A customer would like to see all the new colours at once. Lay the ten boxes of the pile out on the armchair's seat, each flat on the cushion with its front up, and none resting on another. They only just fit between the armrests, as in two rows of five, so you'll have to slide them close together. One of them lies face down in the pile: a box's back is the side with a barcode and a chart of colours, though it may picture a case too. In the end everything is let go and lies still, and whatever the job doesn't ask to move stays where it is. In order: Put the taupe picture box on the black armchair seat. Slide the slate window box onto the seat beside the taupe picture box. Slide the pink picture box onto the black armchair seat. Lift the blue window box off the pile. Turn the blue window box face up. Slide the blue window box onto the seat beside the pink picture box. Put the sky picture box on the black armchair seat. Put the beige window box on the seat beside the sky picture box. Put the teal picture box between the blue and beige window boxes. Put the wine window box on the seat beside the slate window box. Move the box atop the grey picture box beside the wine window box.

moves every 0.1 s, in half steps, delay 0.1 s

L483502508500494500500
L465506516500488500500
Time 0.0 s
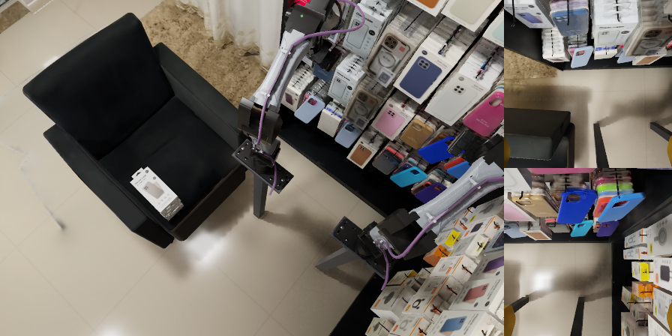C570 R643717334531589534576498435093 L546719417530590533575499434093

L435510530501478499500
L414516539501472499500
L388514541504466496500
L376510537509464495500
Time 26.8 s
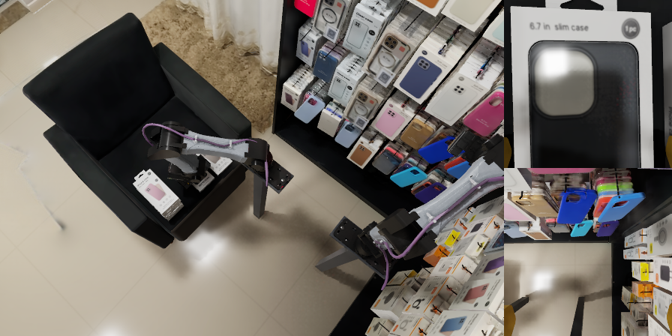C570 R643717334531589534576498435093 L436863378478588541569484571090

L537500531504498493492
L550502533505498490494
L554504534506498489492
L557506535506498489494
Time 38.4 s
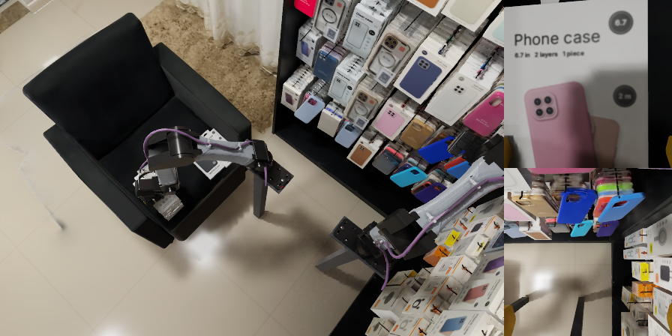C570 R643717334531589534576498435093 L407837349460589522568513572092

L493506498507504493500
L504512504512504486500
L511512509516506482500
L511512509516506482500
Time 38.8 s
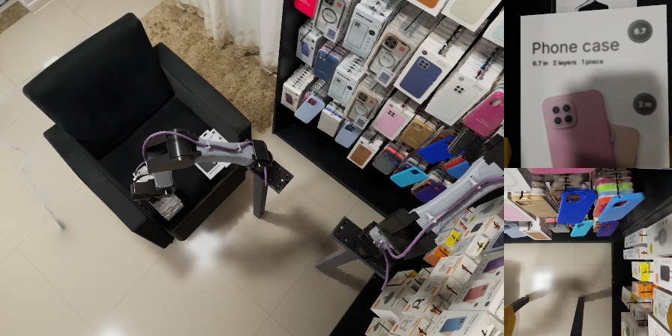C570 R643717334531589534576498435093 L404837347460588524568511573092

L510510507516506482500
L511508509512506486500
L512506510509506489500
L512504510506506492500
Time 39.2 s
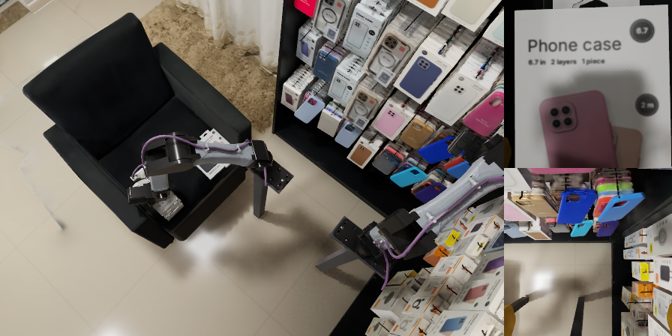C570 R643717334531589534576498435093 L404838347465589530568503573092

L511504509504506493500
L508502509503506494500
L507502507502504496500
L507502504
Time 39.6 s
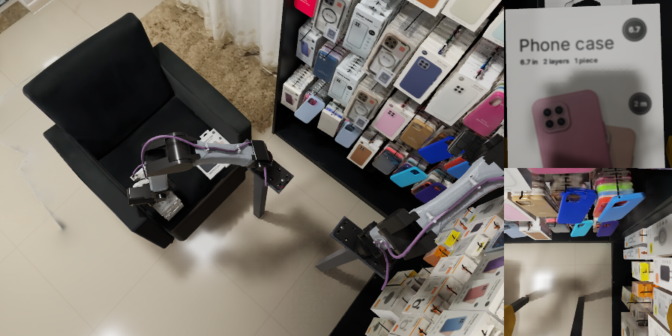C570 R643717334531589534576498435093 L405838348467589531569501572092

L504502504
L504502504
L503502503
L503502503
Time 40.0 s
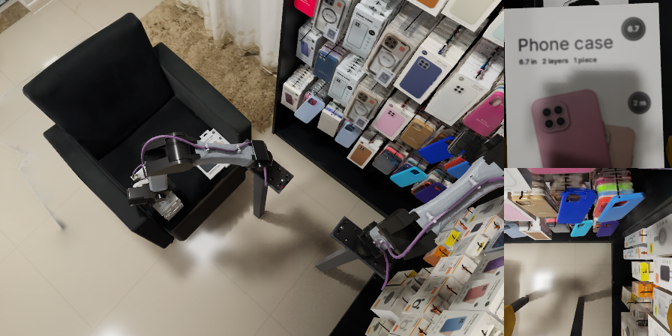C570 R643717334531589534576498435093 L405838348467589532570500572092

L503502503
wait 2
L501502499500500500484
L501502499500500500484
L494488503500502503489
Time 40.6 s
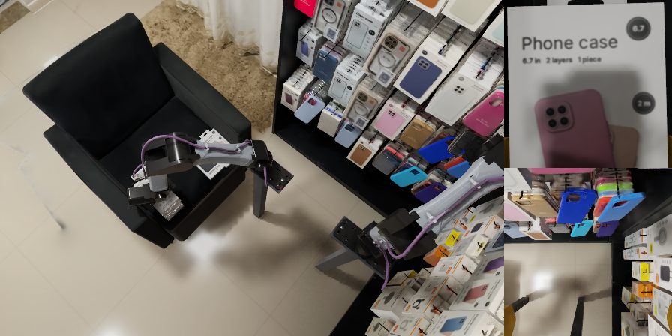C570 R643717334531589534576498435093 L405838348468589532570500572087

L487472509500502506489
L503452527500500503489
L521432543500498500490
L522436589
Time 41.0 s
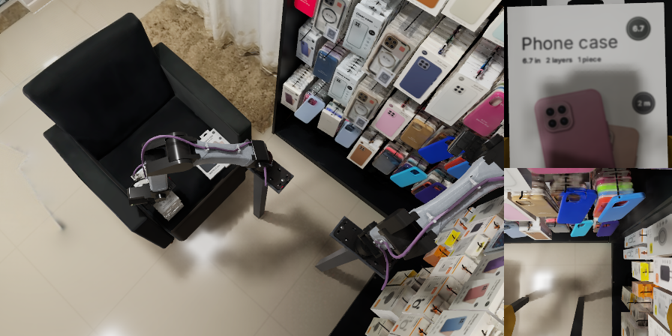C570 R643717334531589534576498435093 L407838349469589532570498571087

L504446616500496506490
L484462630498494510490
L478470629498488513490
L467474621497484517490
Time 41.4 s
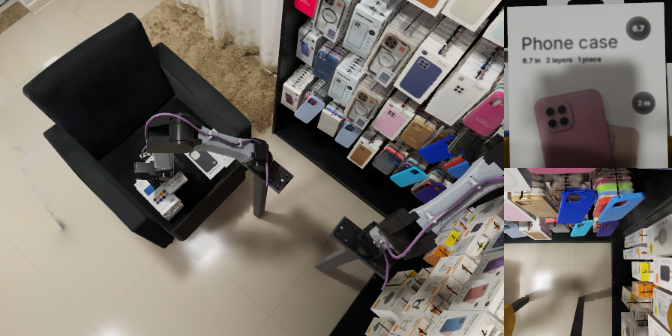C570 R643717334531589534576498435093 L415835370478591536574492566087

L463478619496482520490
L462494618498480518490
L466512616499480517490
L466534613500480514490
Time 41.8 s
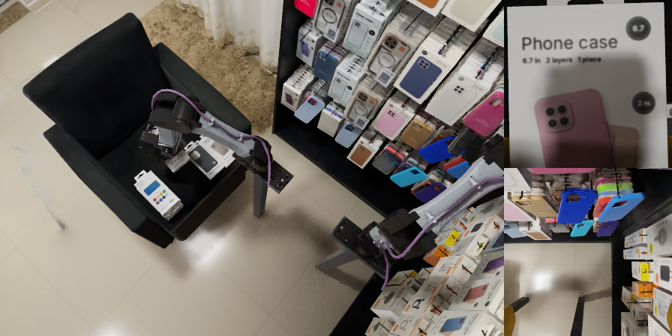C570 R643717334531589534576498435093 L416836392477591535575494566087

L463542613499480517490
L459540617501480518490
L458534622502480520490
L456532623504482519490
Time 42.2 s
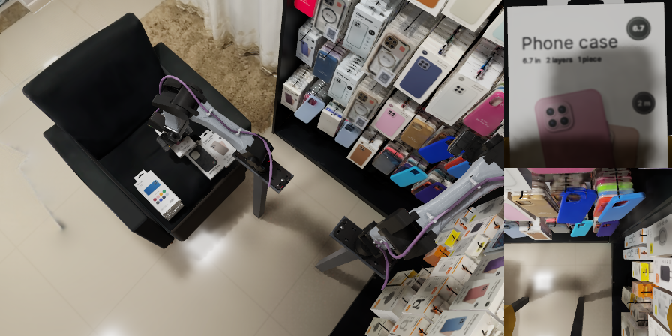C570 R643717334531589534576498435093 L418847412478592533575494566087

L458532622504482519490
L461536599505482517490
L466540575502482514490
L472540537501482510490
